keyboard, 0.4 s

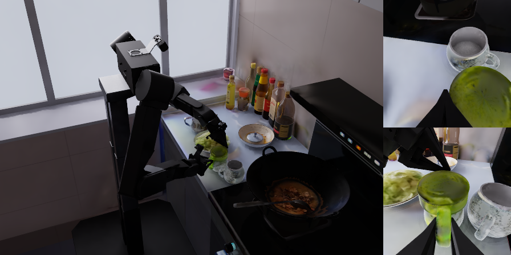R 84 1168 1435, 74 24 63, 65 0 -76, 17. L 163 1138 1506, 55 66 -51, -78 18 -60, 0. Base. Camera 1246, 0 56 83, 100 0 0

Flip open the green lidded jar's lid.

R> x17 L> a7 r34 s7 k4 q1 j4
